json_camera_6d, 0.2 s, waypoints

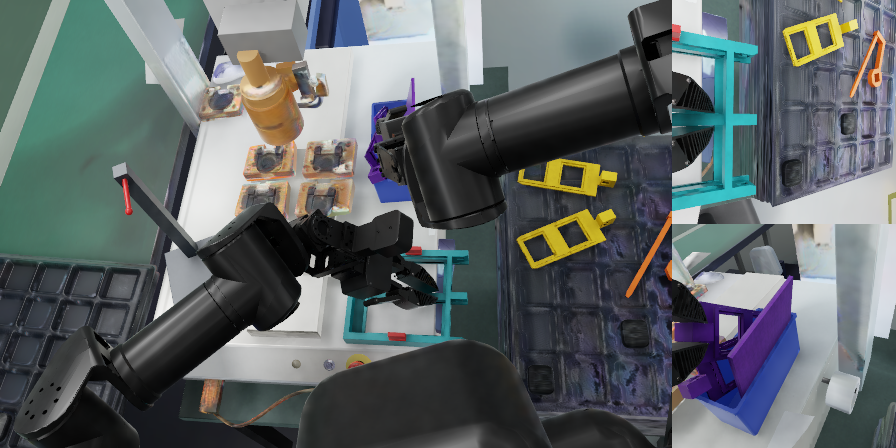R 77 -126 980, -15 -22 96, 28 93 25, 16. L 133 103 992, 76 37 53, -12 89 -45, 11. Camera 967, -18 -47 -86
{"right": {"position": [0.077, -0.126, 0.980], "rotation": [0.950, -0.303, 0.077, 0.275, 0.927, 0.253], "gripper": 0.016}, "left": {"position": [0.133, 0.103, 0.992], "rotation": [0.639, -0.279, -0.717, -0.115, 0.887, -0.448], "gripper": 0.011}}

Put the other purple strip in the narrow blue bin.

{"right": {"position": [0.079, -0.120, 0.990], "rotation": [0.950, -0.303, 0.074, 0.276, 0.928, 0.251], "gripper": 0.000}, "left": {"position": [0.129, 0.100, 0.994], "rotation": [0.646, -0.280, -0.710, -0.105, 0.889, -0.446], "gripper": 0.000}}
